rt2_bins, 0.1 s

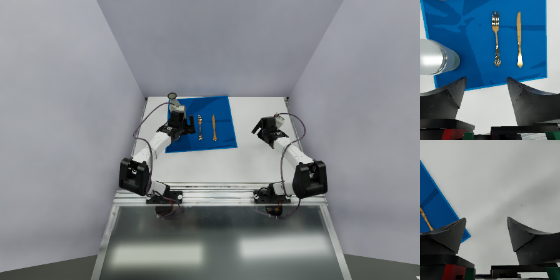R 350 -274 123, 68 -21 -70, -51 -83 -24, 84. L 363 184 163, 71 -15 -69, 0 -98 21, 84. Camera -181 43 972, 50 0 -86, 0 -100 0

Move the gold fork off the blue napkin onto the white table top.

0 128 128 128 128 128 128 0 135 123 123 131 135 129 122
